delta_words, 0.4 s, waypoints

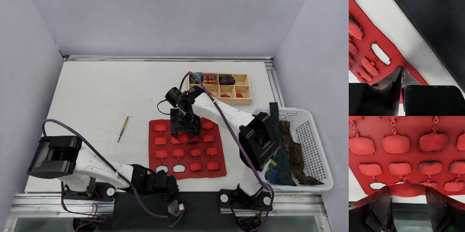R 50 839 401, -3 99 12, 100 3 2, 53. L -9 922 250, 51 83 22, -62 53 -57, 0. Camera 944, 1 86 51, 100 -1 0

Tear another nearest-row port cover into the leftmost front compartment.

R right 21 down 4 away 76 tipaway 6 ccw 1 tipright 2 close 13 L right 15 up 21 tipright 4
